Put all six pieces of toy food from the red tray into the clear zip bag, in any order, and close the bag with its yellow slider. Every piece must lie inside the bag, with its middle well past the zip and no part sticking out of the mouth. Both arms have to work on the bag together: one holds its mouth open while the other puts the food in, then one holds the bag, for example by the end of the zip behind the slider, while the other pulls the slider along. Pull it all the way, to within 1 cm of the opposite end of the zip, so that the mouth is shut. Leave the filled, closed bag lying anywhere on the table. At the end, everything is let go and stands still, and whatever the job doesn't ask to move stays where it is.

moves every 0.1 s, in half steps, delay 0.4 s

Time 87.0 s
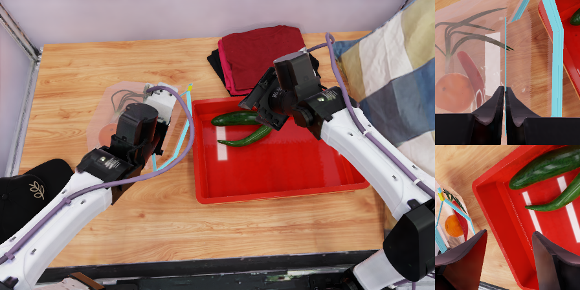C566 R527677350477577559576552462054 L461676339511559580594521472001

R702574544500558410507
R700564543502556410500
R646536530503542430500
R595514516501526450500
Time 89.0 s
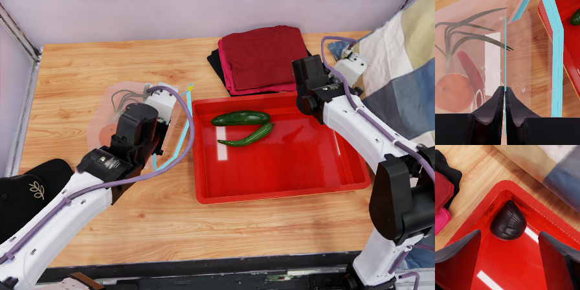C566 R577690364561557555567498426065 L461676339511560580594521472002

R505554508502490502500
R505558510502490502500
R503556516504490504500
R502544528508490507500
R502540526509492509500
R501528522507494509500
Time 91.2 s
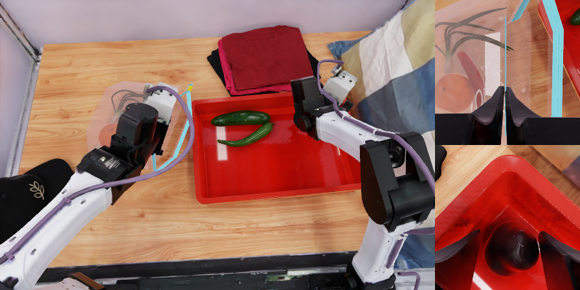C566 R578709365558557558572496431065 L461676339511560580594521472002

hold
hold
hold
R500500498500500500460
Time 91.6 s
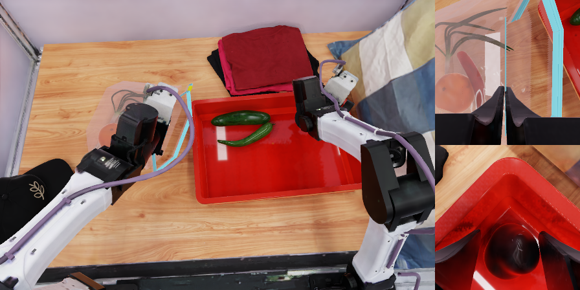C566 R579709366557557559573498431065 L461676339511560580594521472001

R500500498500500500460
R500500498500500500460
R500500500500500500460
R500498500500500500460
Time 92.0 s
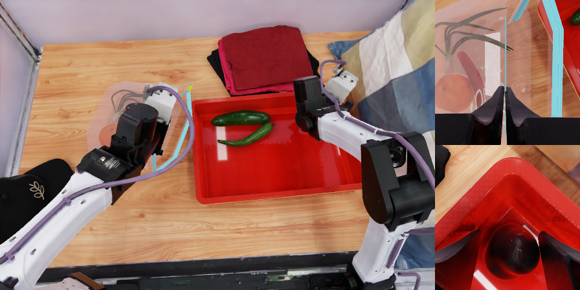C566 R578709366556558559573499432058 L461676339511560580594521472002

R500498500500500500460
hold
hold
hold
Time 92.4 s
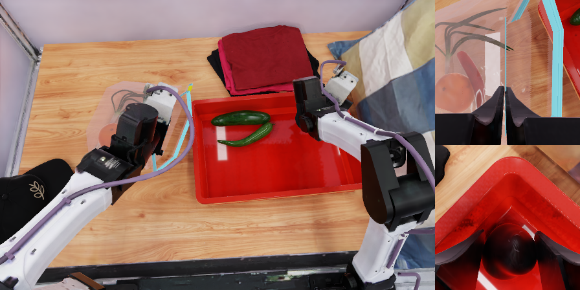C566 R578710366556558559573499432056 L461676339511560580594521472002

hold
R500498500500500500514
R500498500500500500513
R500498500500500500512
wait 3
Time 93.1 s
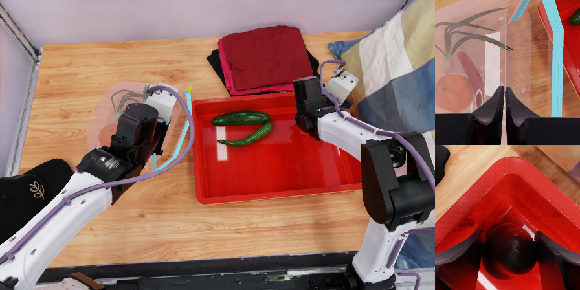C566 R578710366556558559573499432067 L461676339511560580594521472001

hold
R498502496
R494506494
R495508492
R491510489
R491510489
R490506493
R490502497
R490498501
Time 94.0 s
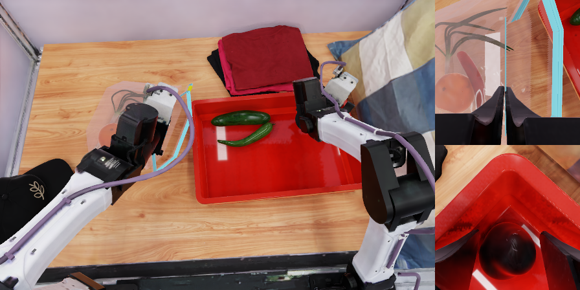C566 R579711365556558558573498432068 L461676339511560580594521472001

R490498501
R490498501
R490498501
R492498501
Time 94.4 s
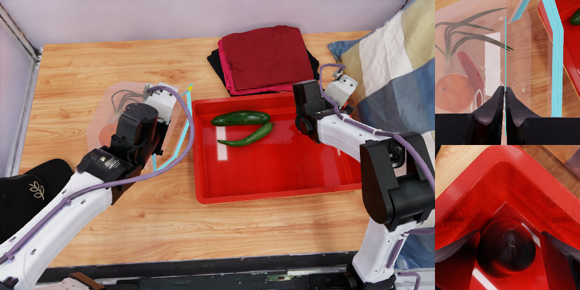C566 R578712364556559558573498431068 L461676339511560580594521472002

R496498502
hold
R504498500
R504498500
R504498498
R504498498
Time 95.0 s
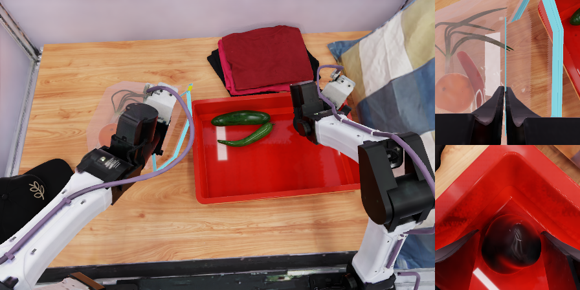C566 R577712365555558559573500432068 L461676339511560580594521472002

hold
hold
hold
hold
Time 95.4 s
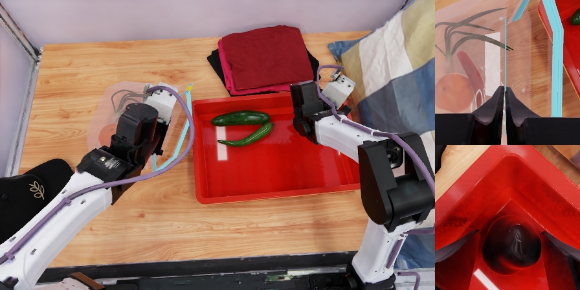C566 R577712364556558559573499431068 L461676339511560580594521472002

R500498500500500500460
R500500500500500500460
R500500500500500500460
R500500500500500500460
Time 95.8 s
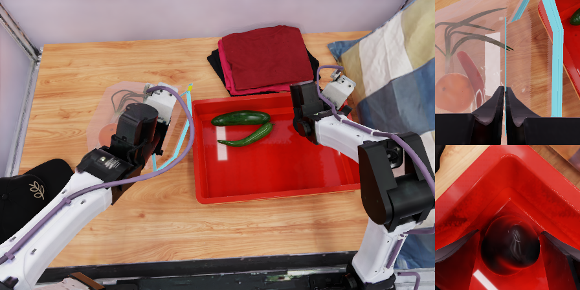C566 R577712364556558559573499431064 L461676339511560580594521472001

R500500500500500500460
hold
hold
hold
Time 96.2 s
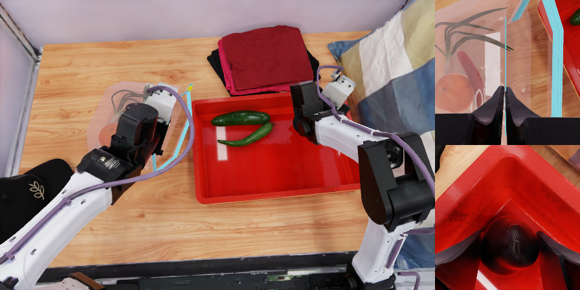C566 R577712364556558559573499431058 L461676339511560580594521472001

hold
R490460497
R480422493
R471386490
R462352497
R456354495508492503490
R453378481506484502490
R440418466506460502490
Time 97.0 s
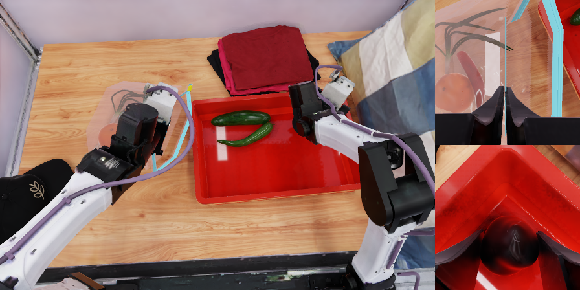C566 R575708363557559558573497432058 L461676339511560580594521472001

R426440465510440503490
R410456466514422505490
R395458479519412509490
R380454492523406512490
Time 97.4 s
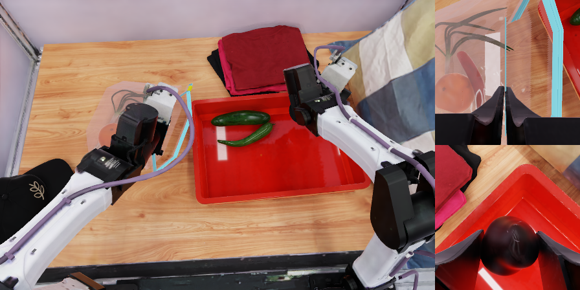C566 R567688361550555567579503439058 L461676339511560580594521472001

R372450495527402514490
R366446493529398514490
R364444489531398514490
R363440485533396514490
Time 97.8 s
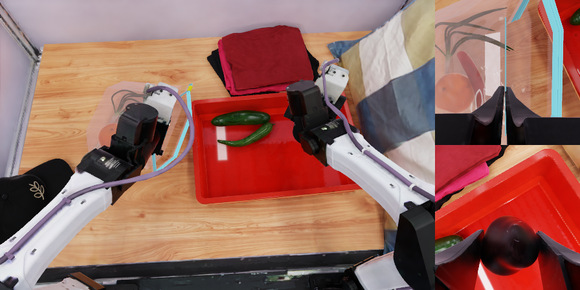C566 R558686355526553580594507465058 L461676339511560580594521472001

R359436479533396514490
R360436473535394514490
R360434469535394514490
R362434463535392516490
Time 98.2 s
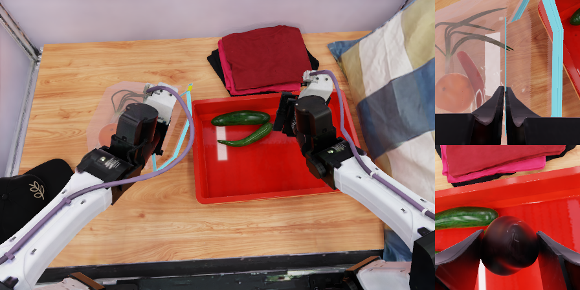C566 R542683352483545587598514512058 L461676339511560580594521472001

R364436459535392516490
R369444455535394514490
R371442455535394514490
R373428457539394517490
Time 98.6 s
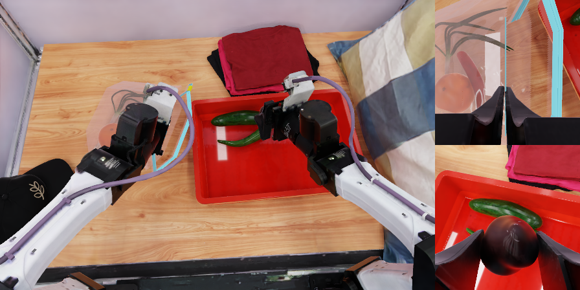C566 R526678349445534576583516553058 L461676339511560580594521472001

R373420455541392521490
R375430458539400519490
R377446456533408518490
R380468470525432514490
